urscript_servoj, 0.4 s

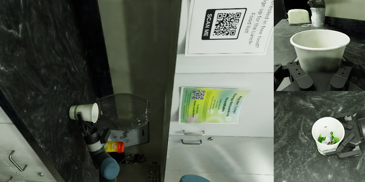R joints -221 -51 113 -113 -16 -130, 615 -42 57, 51 84 -21, 86 -52 1, 73. Camera 185 573 369, 67 -74 -9, 6 -7 100
servoj([-3.8579, -0.8884, 1.9638, -1.9737, -0.2717, -2.2644])
rq_move(37)

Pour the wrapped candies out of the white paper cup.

servoj([-3.8581, -0.9343, 1.9657, -1.9286, -0.2717, -2.2647])
rq_move(38)
